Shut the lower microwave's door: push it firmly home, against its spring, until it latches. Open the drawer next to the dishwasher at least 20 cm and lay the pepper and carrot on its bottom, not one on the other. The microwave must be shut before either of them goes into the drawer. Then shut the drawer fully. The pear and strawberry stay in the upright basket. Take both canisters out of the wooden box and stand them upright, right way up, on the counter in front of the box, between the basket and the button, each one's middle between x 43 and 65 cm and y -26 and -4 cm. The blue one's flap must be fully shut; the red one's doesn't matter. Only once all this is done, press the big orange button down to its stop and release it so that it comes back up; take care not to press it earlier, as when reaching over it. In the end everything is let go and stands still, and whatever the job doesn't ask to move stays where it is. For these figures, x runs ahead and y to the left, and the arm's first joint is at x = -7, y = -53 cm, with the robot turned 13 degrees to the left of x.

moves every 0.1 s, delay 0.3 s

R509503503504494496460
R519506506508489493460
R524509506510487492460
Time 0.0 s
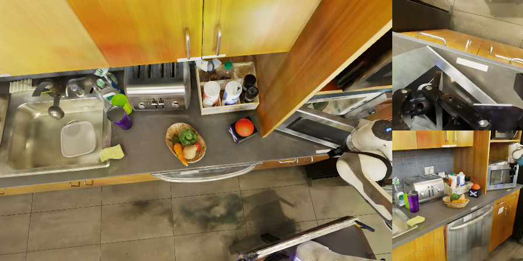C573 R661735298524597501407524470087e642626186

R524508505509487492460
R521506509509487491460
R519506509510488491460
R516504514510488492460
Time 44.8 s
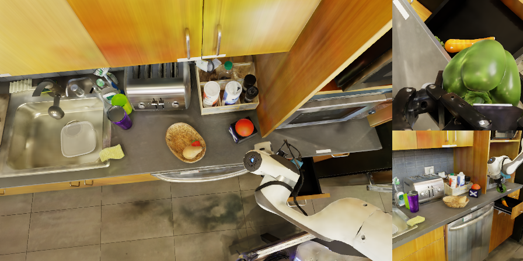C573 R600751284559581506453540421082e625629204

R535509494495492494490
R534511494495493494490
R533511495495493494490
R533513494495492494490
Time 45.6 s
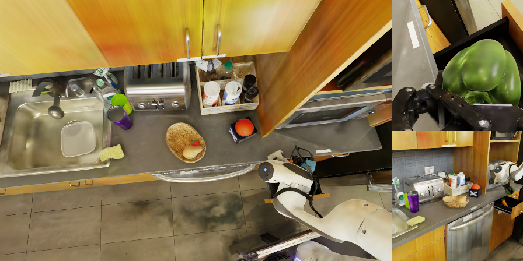C573 R628760279571570508478533408082e628629205

R523527498495492494490
R519529499495492493490
R516531500495492493490
R514530501496494494490
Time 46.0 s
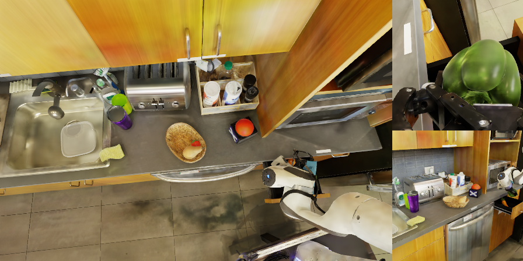C573 R639770277576564511493525404082e628632213

R512526501497495495490
R508518501498495496490
R503514501499497498490
R501512501
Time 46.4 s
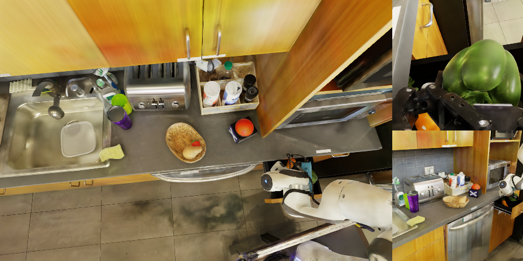C573 R645783277580558514504518402082e628638225

R501512502
R501511501
R500509501
R500507501
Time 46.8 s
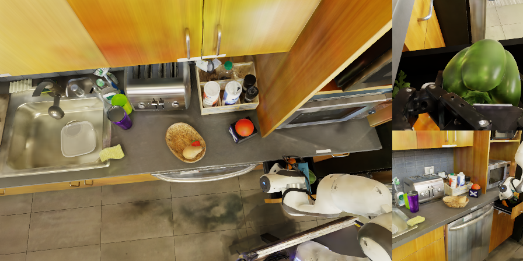C573 R646789277581557515507517402082e627642231

R501507501
R501507500
R500507500
R500504501
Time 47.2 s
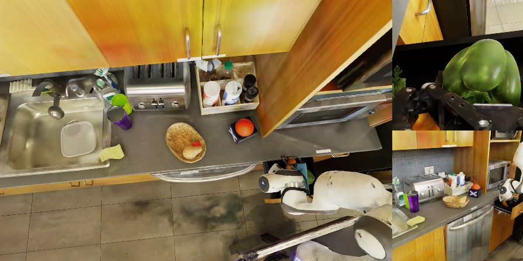C573 R646792277581557515507517402082e626644235

hold
hold
hold
hold
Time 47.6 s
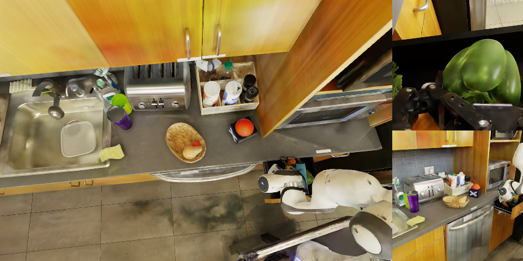C573 R646794277581557515507517402082e626646236

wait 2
R500500500500499499514
R500500500500500499506
R488488497500500500506
R476477495
R468464491502500501500
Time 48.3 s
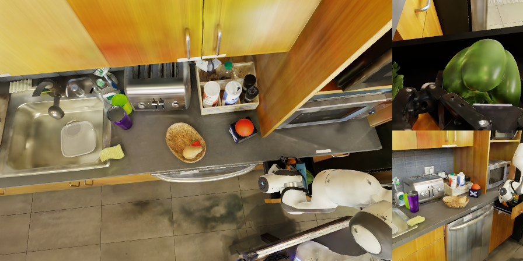C573 R646793277581556516508517402086e625645234

R471461486504502502500
R475459480509504506500
R477455477513506509500
R487472482508503505500
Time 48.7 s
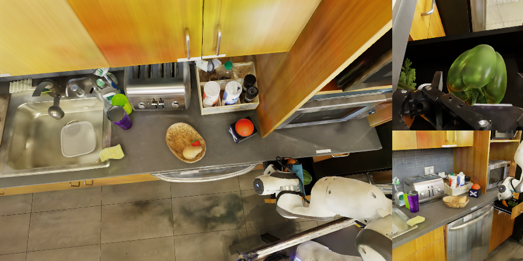C573 R633779273579558517504523403088e624636220

R498492492
R502508501
R501504504
R499498501
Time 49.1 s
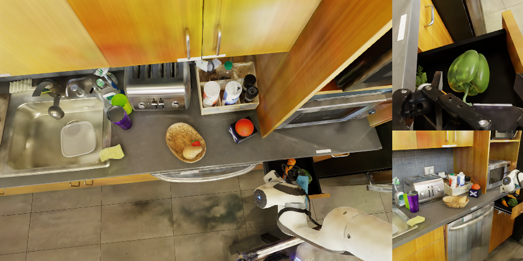C573 R629770268576562520499532405088e625630205

R500498499
hold
hold
hold
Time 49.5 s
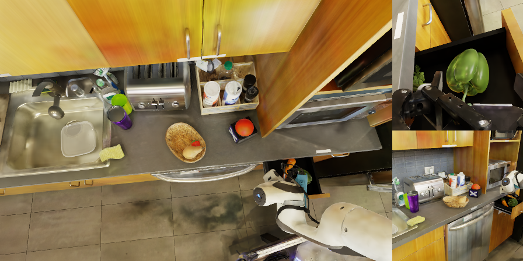C573 R629770268576561520499532405088e625630207

R490502489503501503460
R481504477507503505460
R476504469509503506460
R478503470509503505460
